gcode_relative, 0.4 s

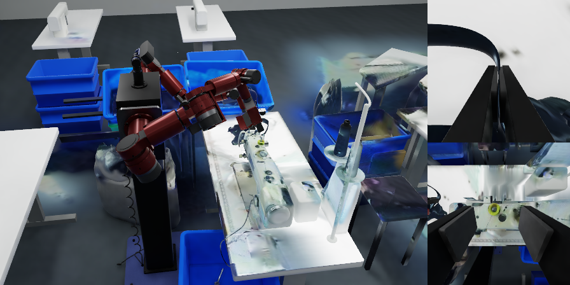R 518 -151 331, 40 0 -91, 0 -100 0, 49. L 605 230 32, 34 -36 -87, -69 -73 3, 1. Camera 116 -1555 1228, 11 82 -56, 99 -14 0

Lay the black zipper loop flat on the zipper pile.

T1 G91 G1 X0.0 Y0.0 Z0.0 A0.0 B0.0 C0.0 S48.1
T2 G91 G1 X-27.8 Y2.0 Z43.0 A-7.5 B5.7 C-0.3 S0.0
